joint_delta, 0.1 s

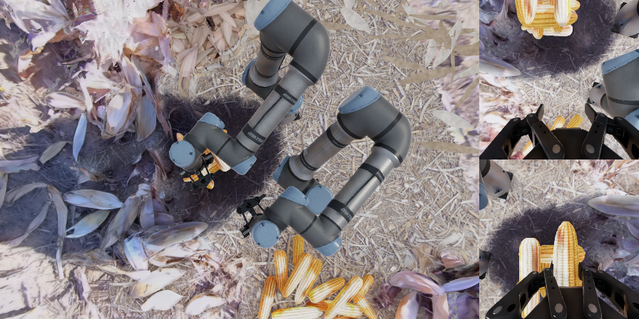R joints -55 -84 -115 -68 98 289, 413 -35 205, -4 15 -99, 96 27 1, 48. L joints -58 -49 -125 -96 90 -254, 252 209 263, 0 0 -100, -96 -27 0, 88. Camera 282 29 1469, -2 -5 -100, -96 27 1

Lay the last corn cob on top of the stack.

R502494490512498494459 L500500500501500500500
